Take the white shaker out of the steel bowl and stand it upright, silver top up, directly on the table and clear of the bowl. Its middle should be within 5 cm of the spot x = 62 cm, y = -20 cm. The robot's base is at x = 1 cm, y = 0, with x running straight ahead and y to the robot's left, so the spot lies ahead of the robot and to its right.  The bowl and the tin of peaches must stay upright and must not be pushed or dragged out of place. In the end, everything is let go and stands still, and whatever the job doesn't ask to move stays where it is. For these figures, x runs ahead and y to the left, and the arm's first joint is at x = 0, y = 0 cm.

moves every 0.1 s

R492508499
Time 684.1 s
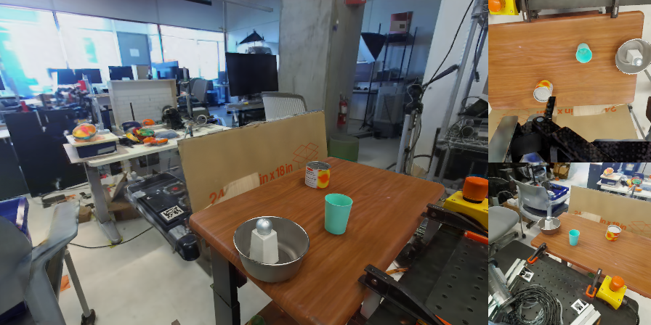C520 R551470334492599515419503441088e639401237

R485515498499500499500
R474525498498500499493
R466532498498500499493
R462535498497500500495
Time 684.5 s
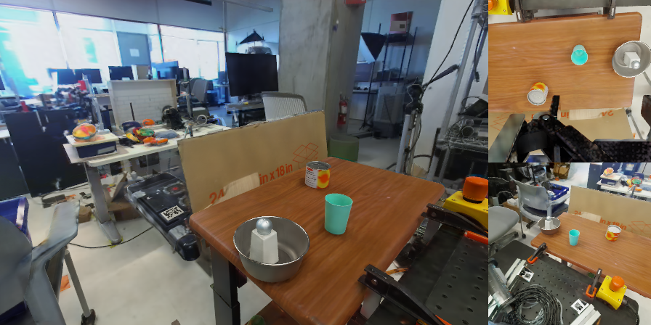C520 R545476333494599514420504440081e636399241

R461537498497500500495
R461538499497501500495
R460538499497501499500
R468528499
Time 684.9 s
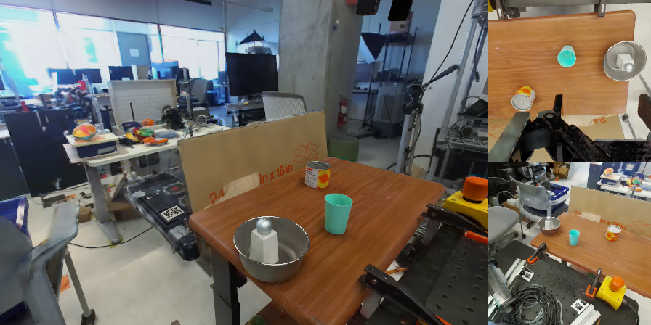C520 R536487332495599512421503439076e629396248

R468528499497501500495
R466527500497501500495
R462531500497501500495
R467525501
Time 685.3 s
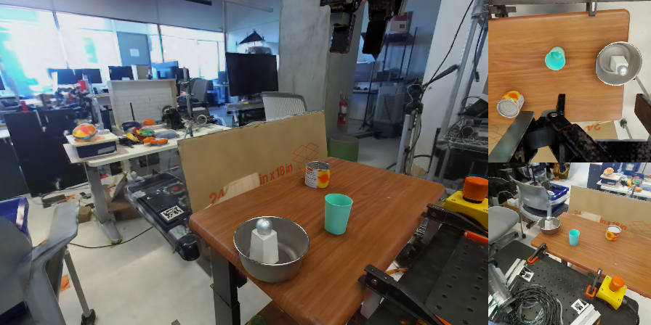C520 R529496331496599510421503439071e622395255

R466528501497501500494
R465530502498501500495
R463533502498500500495
R469527502
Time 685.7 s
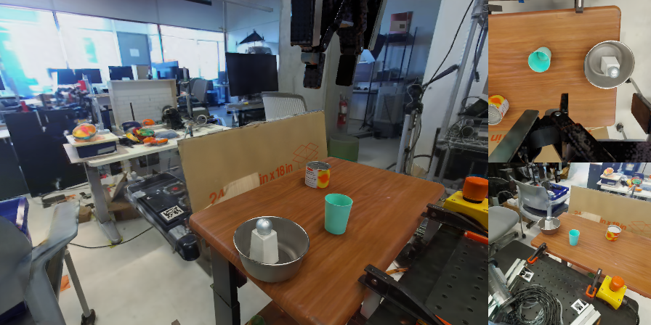C520 R521505330496600507421501439065e615394262

R470530503498500499494
R469532504498500499495
R467536503
R471530503499501499500
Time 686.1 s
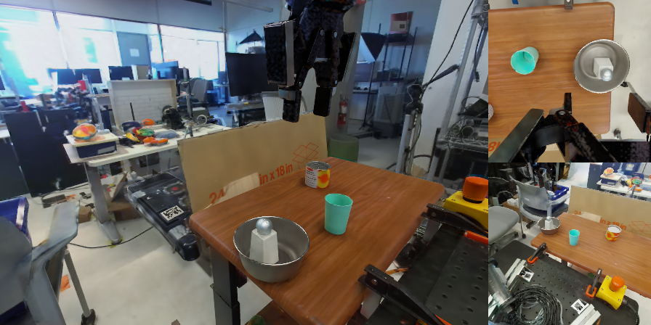C520 R515515329497600505421500439059e607395270

R472533503499501499500
R472535504499500499500
R471539504498500499500
R475533503
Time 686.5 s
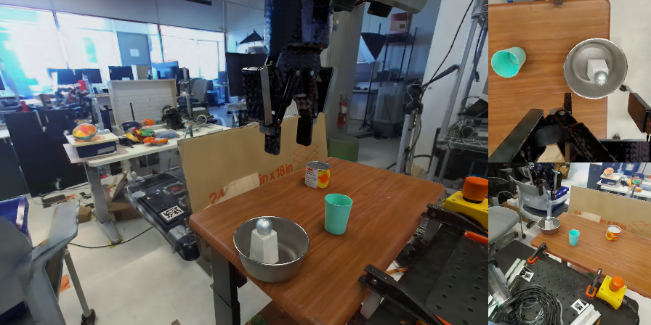C520 R510525329498600503421500438059e600397278

R478532504
R481528504499500499500
R483525504
R485521504
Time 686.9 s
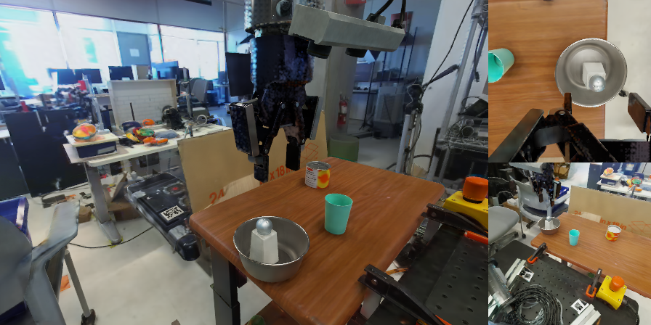C520 R506534328500600501422500438059e594400284

R486518505
R488512505
R490510505
R491509506
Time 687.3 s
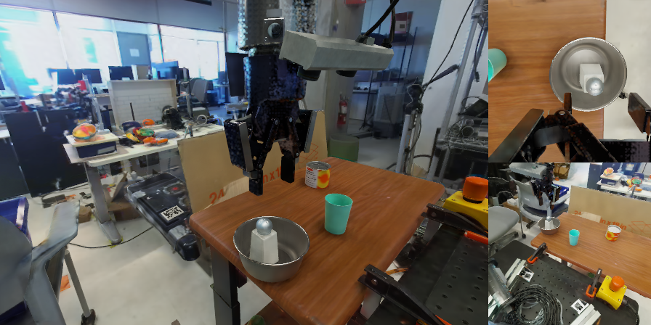C520 R505538328500600500422500438059e591402287

R492509506500501500500
R493510506
R493510506
R493508506
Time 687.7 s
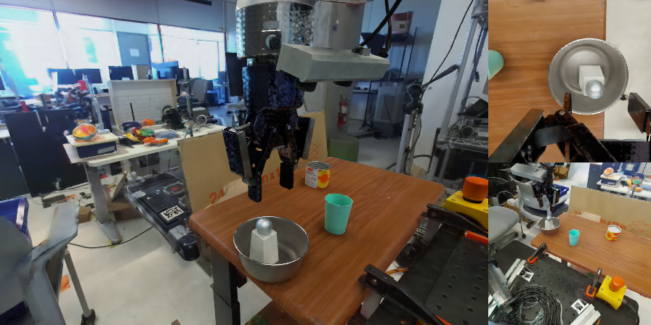C520 R505540328500600499421500438059e590403288

R493505506
R493503506
R493501506
R494500506
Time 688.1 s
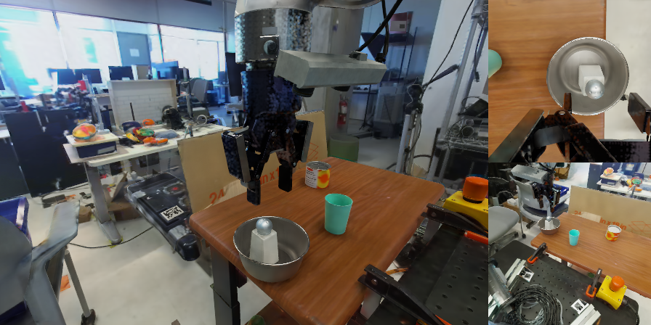C520 R504541328500600499421500438059e589404289

R495501505
R496501503
R498501502
hold
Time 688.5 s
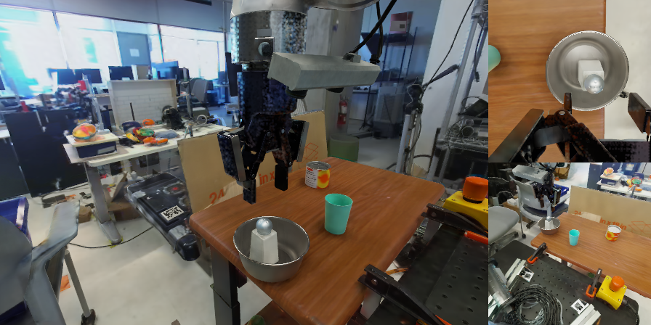C520 R503541329500600500421500439059e588405290

hold
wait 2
R500511499
R500523499
R499535499
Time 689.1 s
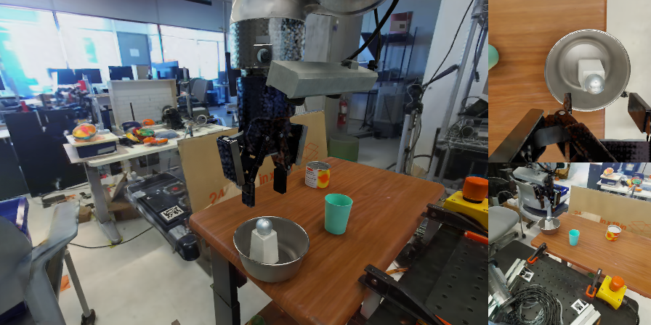C520 R502544330500600500421500439059e587406291

R500543498
R500541498
R500535499
R499526500
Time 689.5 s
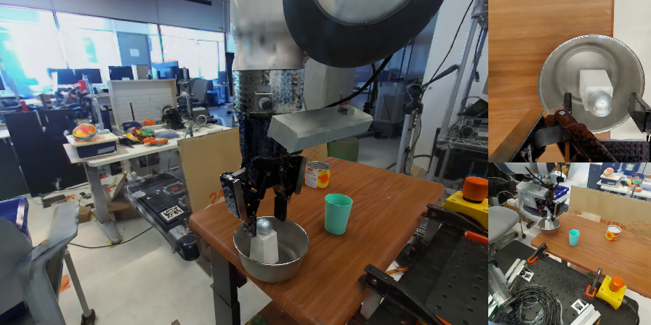C520 R503556329500600500421500438059e581410296

R498518501
R498511501
R498507501
R498504501
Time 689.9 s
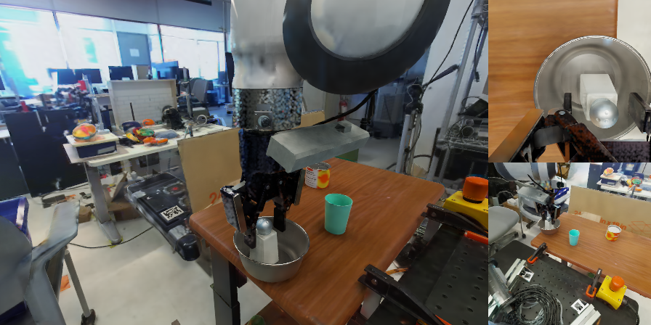C520 R503560329500600500421500438059e579413297

R499502501
hold
R499501501
R499501501500500500460
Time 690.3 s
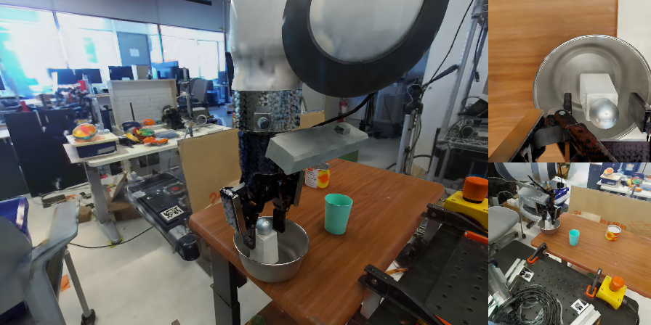C520 R503560329500600500421500438058e579413298

R499501501500500500460
R500500500500500500460
R500500500500500500460
R500500500500500500463
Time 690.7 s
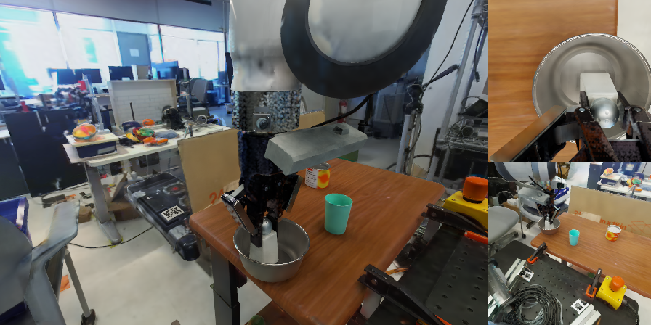C520 R502561329500600500421500438030e579413298

R500500500500500500471
R500500500500500500471
R500500500500500500471
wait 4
R500486500
R501472500
R503450502
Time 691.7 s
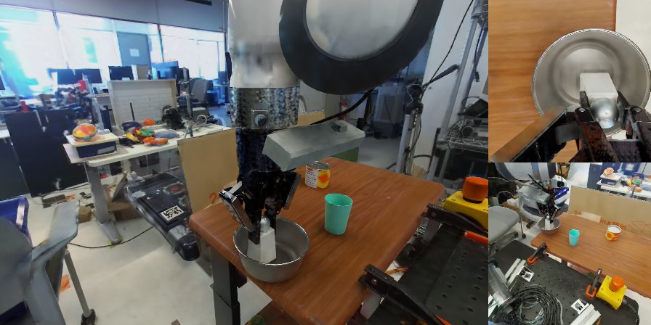C520 R501558330499600501421500439029e580412297

R507430502
R514429505
R520435509
R520457505
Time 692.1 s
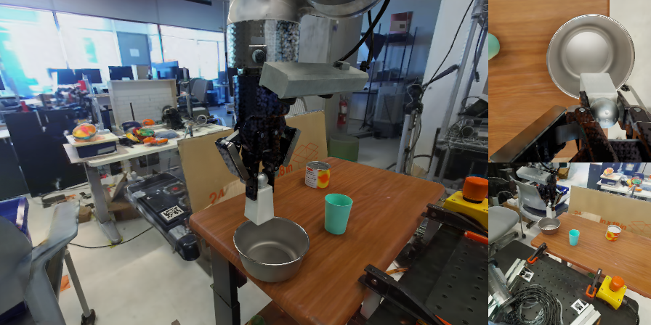C520 R501541334499600503420500440029e587406291

R518477499497499498490
R515491493497499498490
R513497489496498498490
R512497489496498499490
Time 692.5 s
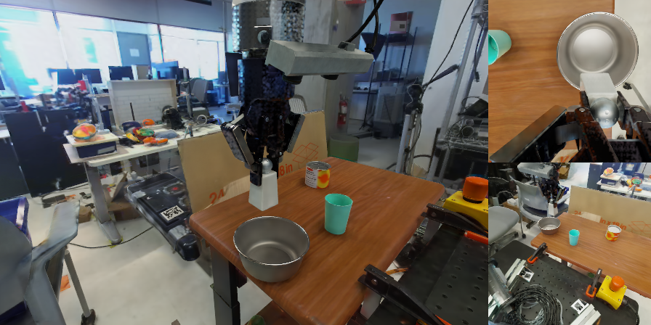C520 R503538335499600502420501440029e589404289

R511496490497498499490
R510495493
R508495496
R505496498
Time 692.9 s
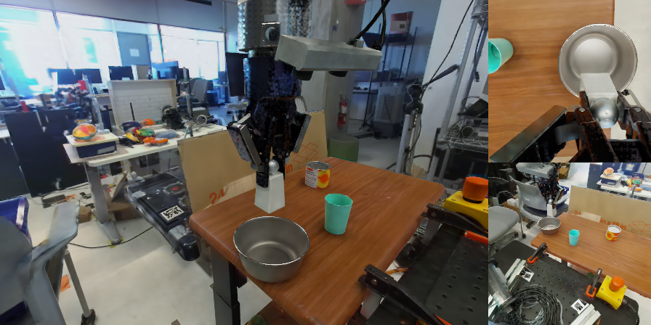C520 R505537333500600500421500438029e591403289

R502497499
hold
hold
R498502501
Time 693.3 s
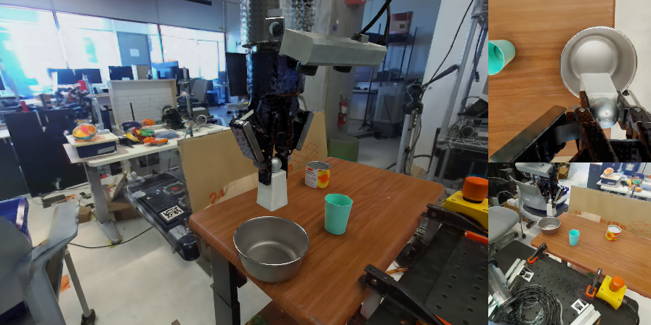C520 R506536333500600500421500438029e592402288

R498502501
R498502501
R498502501
R498502501
R498502501
R498502501
R507501512
R515500524
R524499535
R529499541
R531498541
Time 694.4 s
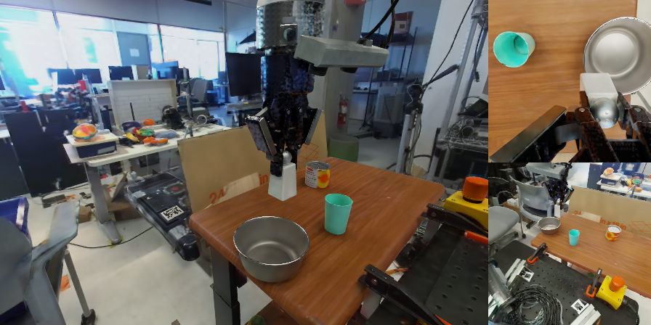C520 R512536343500600500421500439029e593402290

R530497540
R529496538
R528495538
R528494539
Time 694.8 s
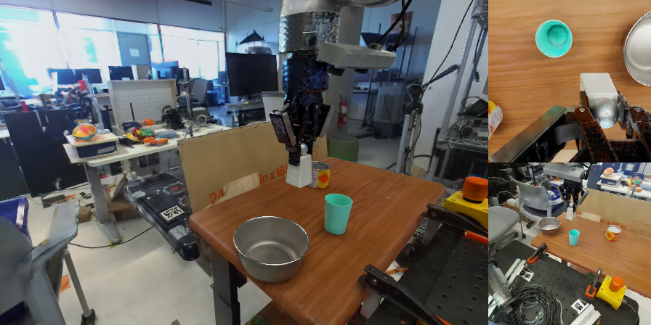C520 R522537354500600500421500439029e596403293

R527493540
R527493540
R527493540
R527494540
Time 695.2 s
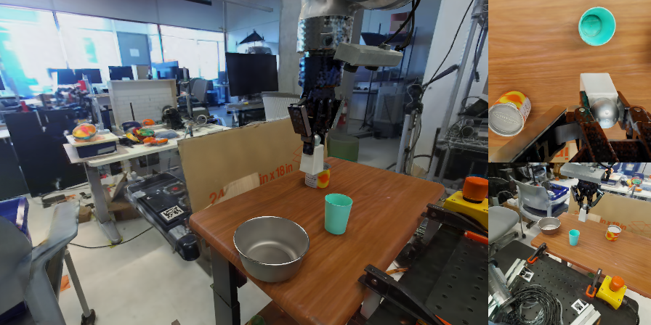C520 R531535366500600501421500439029e598403295

R526496541
R525497542
R525499543
R525500543
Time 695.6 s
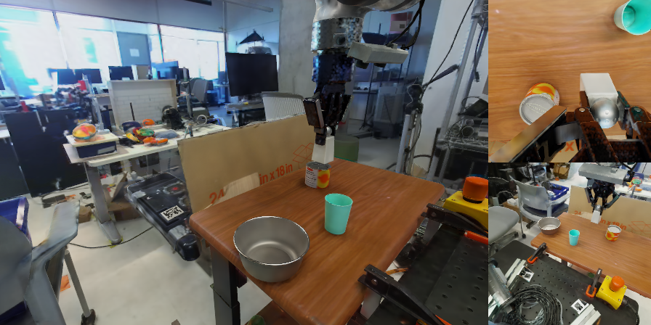C520 R540534377500600501421501439029e600403298

R525501543
R525501544
R524501544
R524502544
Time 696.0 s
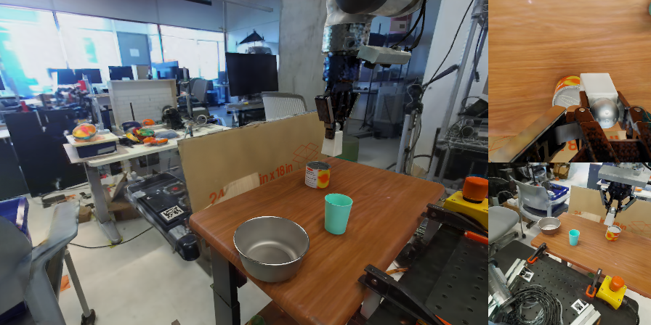C520 R549534389500600501421500439029e602405303

R524503545
R524503545
R524505545
R524507545
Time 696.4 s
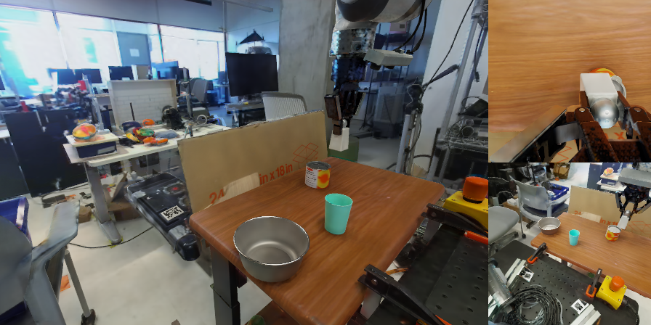C520 R558535400500600501421500439029e603408308

R524509545
R523515544
R523520544
R520523540
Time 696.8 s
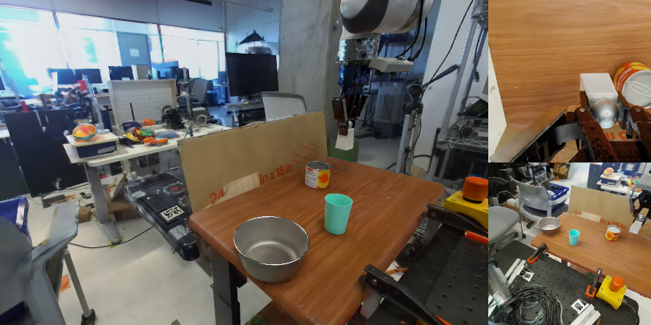C520 R566538411500600501421500439029e604413315

R515531534
R510536529
R504532523
R500532519
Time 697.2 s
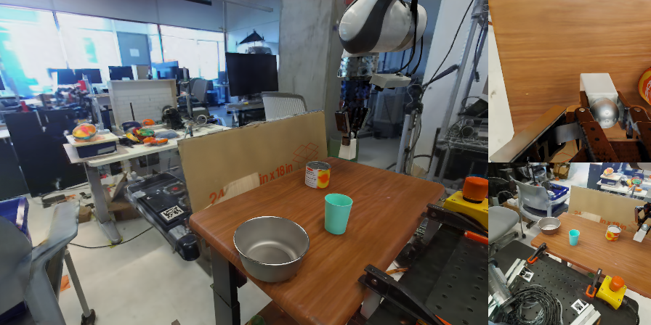C520 R571548416500600498421499439029e604419322

R498528517
R498525515
R498519514
R498516514
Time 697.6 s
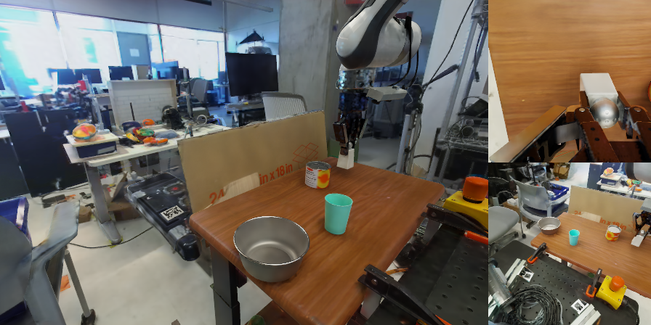C520 R571555417500600498421499439029e604423326

R498513513
R498512513
R499512512
R499510512
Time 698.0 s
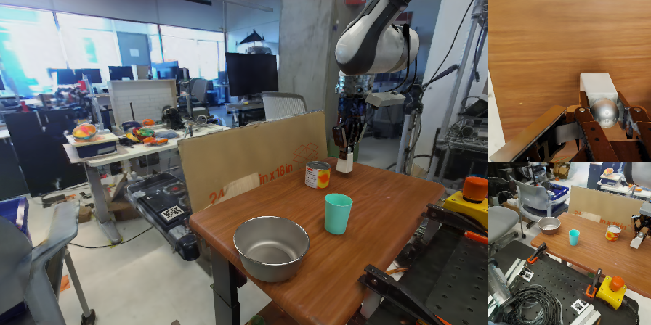C520 R571558417500600498421499439029e603425327

R499510512
R499511512
R498509512
R499507512
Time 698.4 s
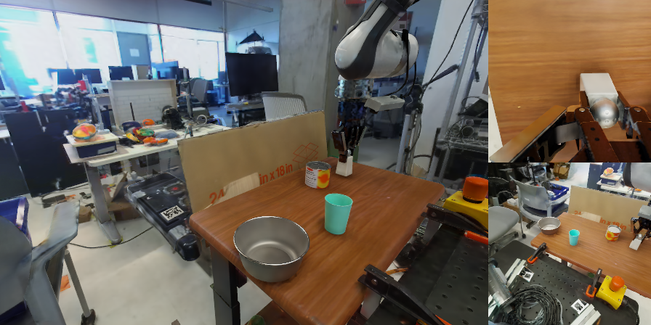C520 R571560417500600497421498439029e603426328

R499505512
R499503512
R499502511
R499502511
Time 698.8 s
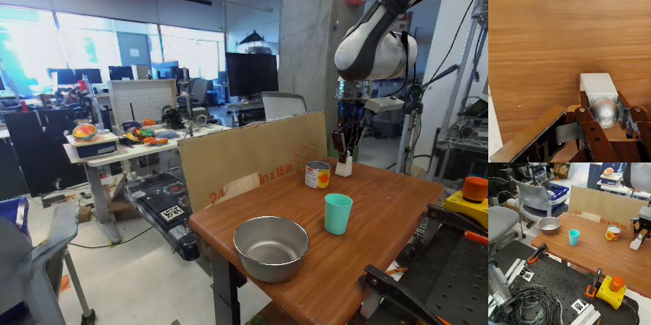C520 R571561418500600498421499439029e603427328

R499502509
R499502506
R499501503
R499501501
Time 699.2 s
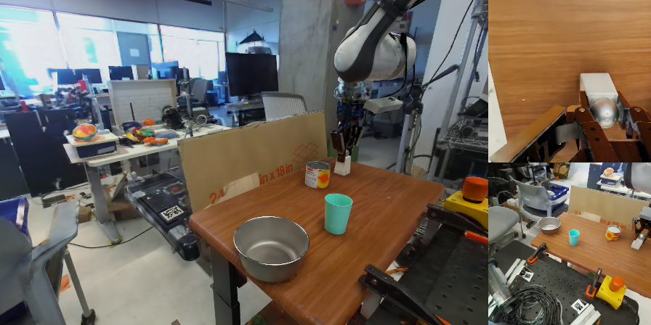C520 R571561420499600500421500439030e603427329

hold
hold
hold
hold
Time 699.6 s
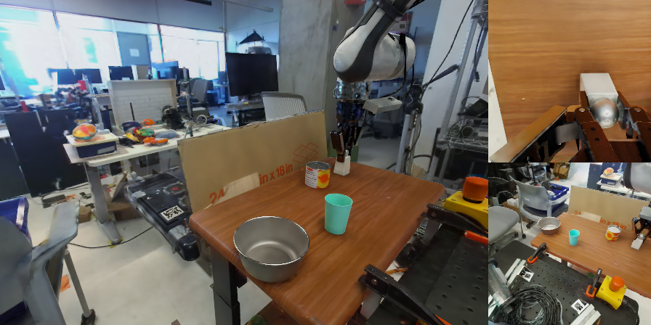C520 R570561421500600500421500438030e602428329

hold
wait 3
R500501499499501500529
R500501499499501500529
R500501499499501500529
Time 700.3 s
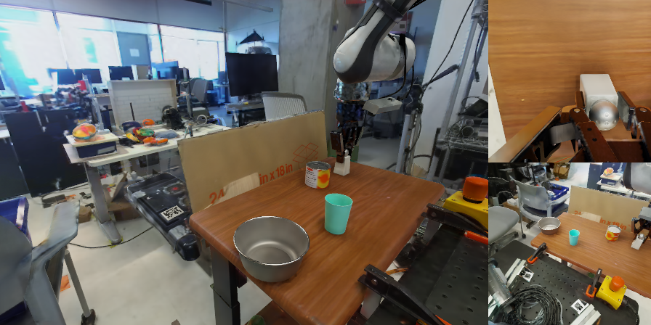C520 R571562420500600500421500438042e602428329

R499499500500501500521
R499496501500501500513
R499495502
R499496501
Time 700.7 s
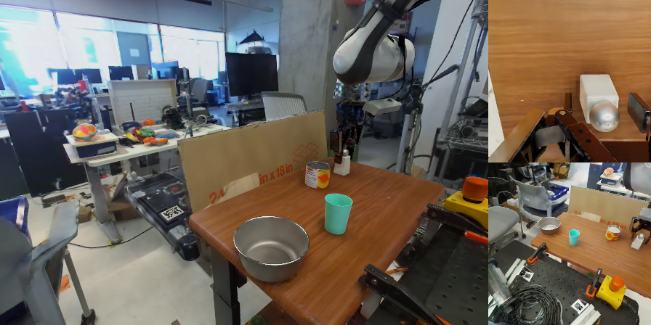C520 R570562421500600500421500438059e602428329

R500497499
R500498498
R500498497
R501498497
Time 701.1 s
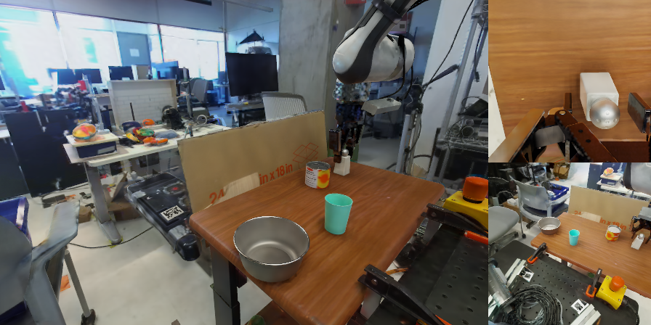C520 R570562421500600500421500439059e602428329

R501498498
R501498498
R501483498500500500510
R501467498500500500510
R501446497499500500523
R501430496499499500515
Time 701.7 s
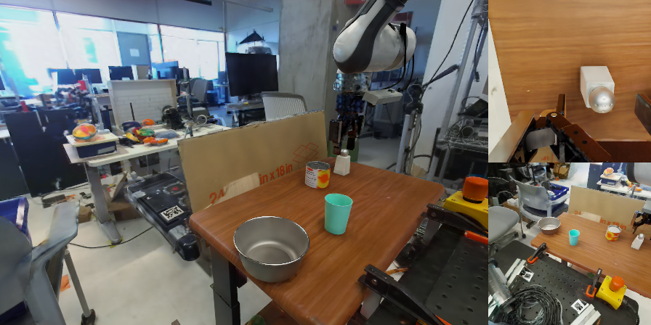C520 R570553422500600500421500439075e603425326

R501433495499499500518
R500442495500499500509
R500465494
R500485494
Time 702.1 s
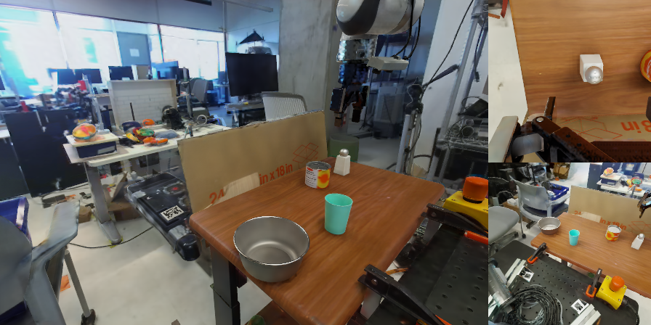C520 R570536422501600501421501439088e604417320

R500499493
R500505493
R500505494
R500504495
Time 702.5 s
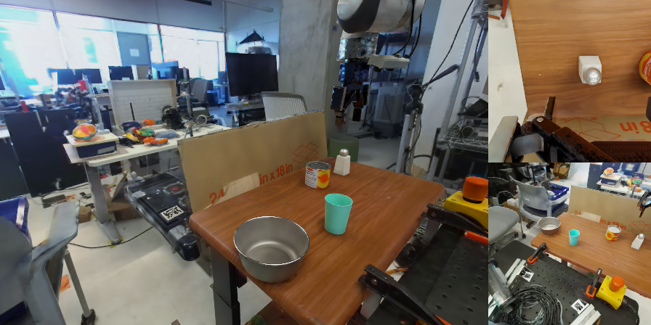C520 R570536421501600501421501439088e605417320

R500502496
R500501498
hold
hold
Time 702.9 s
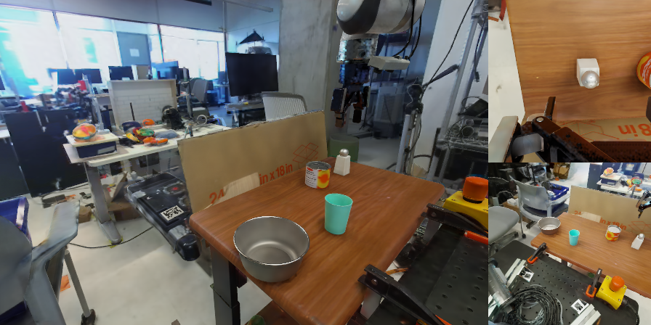C520 R570537420501600500421500439088e604417320

hold
hold
hold
hold
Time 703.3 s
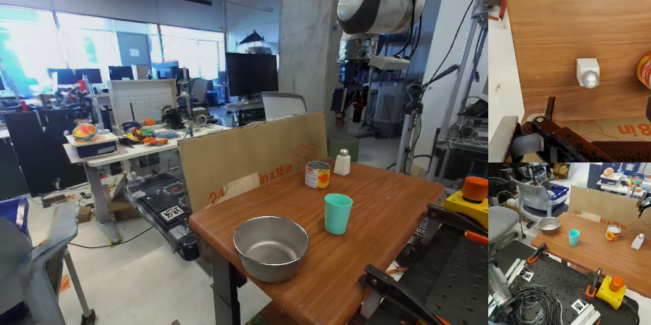C520 R570536420501600500421500439088e605417319

hold
hold
hold
hold
hold
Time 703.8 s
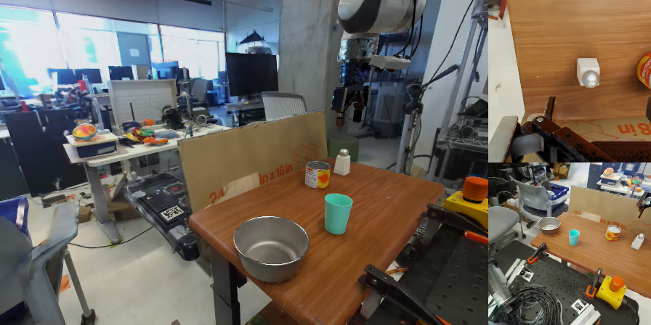C520 R571536420500600500421500438088e605416319

hold
hold
hold
hold
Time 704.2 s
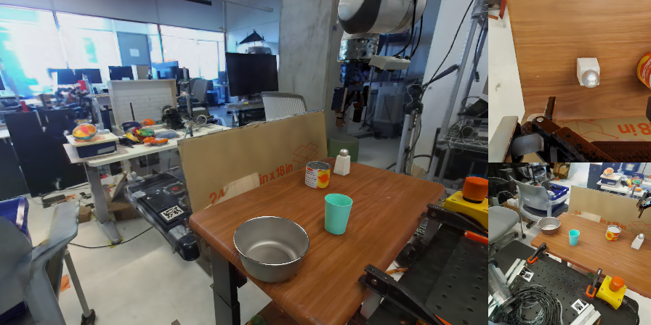C520 R570536420500600500421500438088e605416319

done
